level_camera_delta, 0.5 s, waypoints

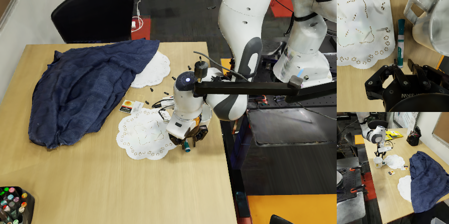R 76 928 594, 5 100 2, 98 -6 20, 38. Camera 951, 0 78 63, 100 0 0

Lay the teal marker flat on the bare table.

R496509497498501503499
